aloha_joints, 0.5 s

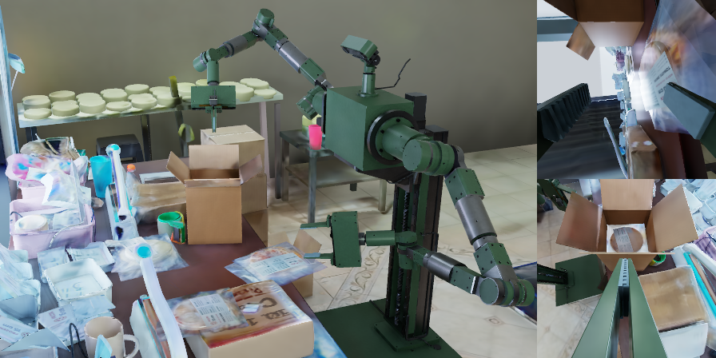R joints 52 44 -48 -101 152 51 -51, 425 -287 317, 18 62 -77, 96 -28 0, 0. L joints 77 35 -1 -137 71 56 -1, 293 217 96, 85 -52 -14, -10 10 -99, 85. Camera 946 1676 868, -32 -88 -34, -94 34 0
[1.340, 0.606, -0.015, -2.399, 1.247, 0.975, -0.025, 0.99, 0.914, 0.759, -0.845, -1.755, 2.660, 0.883, -0.889, 0.00]

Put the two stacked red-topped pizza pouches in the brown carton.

[1.388, 0.600, 0.005, -2.277, 1.469, 0.994, -0.252, 1.00, 0.914, 0.759, -0.845, -1.755, 2.660, 0.883, -0.889, 0.00]
